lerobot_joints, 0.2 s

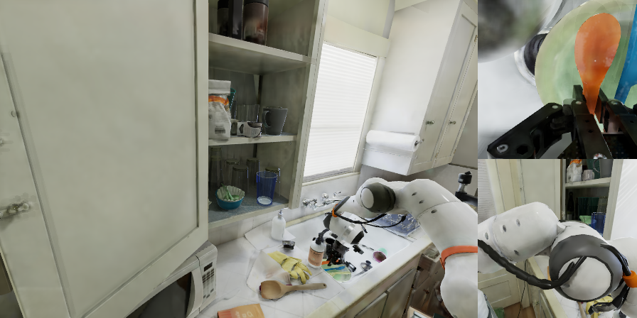R joints -48 64 -4 -90 48 150 -150, 417 -491 94, 28 13 -95, -81 57 -16, 15. Camera 225 563 943, 64 -72 -26, -74 -67 5
{"j1.pos": -48.1, "j2.pos": 64.4, "j3.pos": -3.8, "j4.pos": -90.0, "j5.pos": 48.3, "j6.pos": 150.3, "j7.pos": -149.5, "grip.pos": 17}

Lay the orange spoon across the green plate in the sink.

{"j1.pos": -48.1, "j2.pos": 65.6, "j3.pos": -3.9, "j4.pos": -88.9, "j5.pos": 47.9, "j6.pos": 150.2, "j7.pos": -149.2, "grip.pos": 0}
